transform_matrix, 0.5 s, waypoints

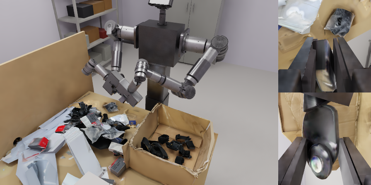R 434 -37 244, 10 84 -53, 0 -53 -85, 21. L 475 -31 237, -26 -52 -82, -10 -83 56, 10. Camera 1281 507 957, -73 -39 -56, -47 88 0
right matrix: 0.995 0.000 0.098 0.434 -0.083 -0.531 0.843 -0.037 0.052 -0.847 -0.529 0.244; gripper: 0.021
left matrix: 0.962 -0.097 -0.257 0.475 -0.222 -0.826 -0.518 -0.031 -0.162 0.555 -0.816 0.237; gripper: 0.010

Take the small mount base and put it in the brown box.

right matrix: 0.995 0.000 0.099 0.435 -0.084 -0.532 0.843 -0.037 0.052 -0.847 -0.529 0.244; gripper: 0.061
left gripper: 0.003
